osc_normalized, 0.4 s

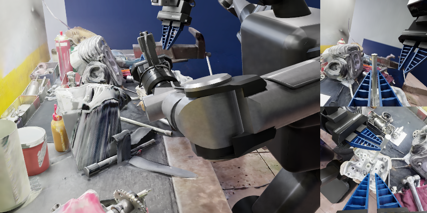R 281 -278 199, 32 31 -90, 69 -72 0, 11. L 352 -234 176, 17 -97 18, -95 -12 28, 12. Camera 401 735 432, -9 -91 -40, -100 10 0

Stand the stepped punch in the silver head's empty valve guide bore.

[0.000, 0.000, 0.000, 0.000, 0.000, 0.000, 0.80, -0.011, -0.001, -0.038, 0.000, 0.000, 0.000, 1.00]
